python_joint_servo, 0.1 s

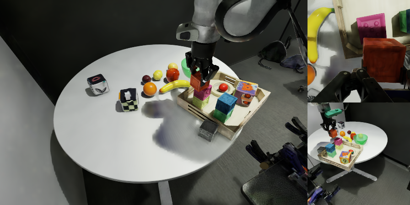R joints -12 20 32 -124 -19 142 -61, 534 199 173, 3 -1 -100, -100 -10 -3, 48. Camera 163 535 554, 65 -26 -71, -44 -90 -8
arm.servo_j([-0.204, 0.345, 0.565, -2.165, -0.333, 2.478, -1.063])
arm.gripper.move(0.048)

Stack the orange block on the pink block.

arm.servo_j([-0.271, 0.346, 0.596, -2.148, -0.293, 2.435, -1.265])
arm.gripper.move(0.008)
